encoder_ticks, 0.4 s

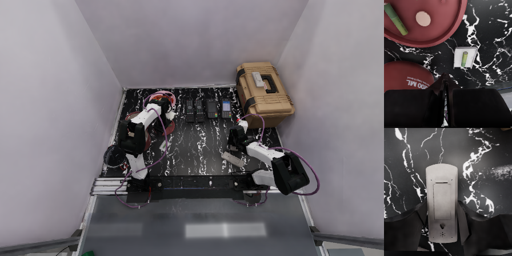R joints 22 71 25 -7 20 26, 268 -245 20, 66 -12 -74, -18 -98 0, 49. L joints -17 108 83 -68 -1 15, 291 227 71, -3 2 -100, -52 -85 0, 0. Camera -179 32 952, 50 0 -86, -1 -100 0
2299,2858,2338,1970,2276,2343,49,1851,3277,2992,1275,2035,2217,0

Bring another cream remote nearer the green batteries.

2299,2805,2401,1852,2273,2342,4,1851,3277,2992,1275,2035,2217,0
